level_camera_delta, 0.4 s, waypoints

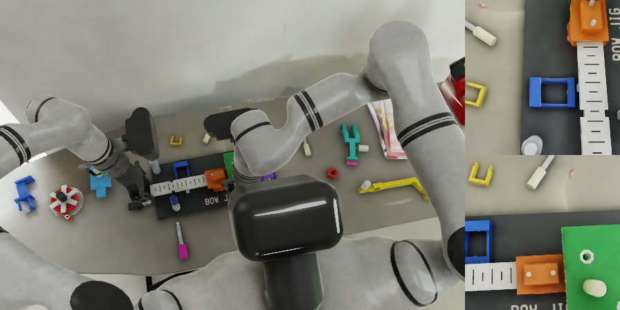R 21 807 345, -4 98 17, 98 0 22, 20. L -192 817 354, 24 97 5, 22 0 -98, 28. Camera 870, 0 88 48, 100 0 0

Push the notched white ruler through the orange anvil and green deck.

R499500500500500501480 L507500502500501499472
